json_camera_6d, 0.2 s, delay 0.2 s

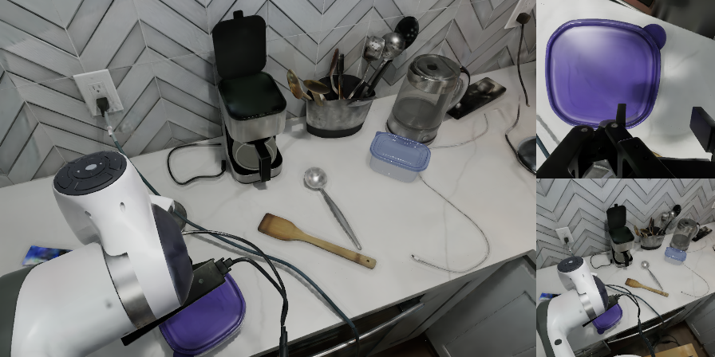R -186 211 616, -4 64 77, -81 43 -40, 61. Camera 801, 1 -62 -78
{"arm": {"position": [-0.186, 0.211, 0.616], "rotation": [0.589, 0.634, -0.501, -0.807, 0.434, -0.400], "gripper": 0.061}}

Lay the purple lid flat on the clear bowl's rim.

{"arm": {"position": [-0.188, 0.210, 0.619], "rotation": [0.582, 0.635, -0.509, -0.813, 0.429, -0.394], "gripper": 0.061}}
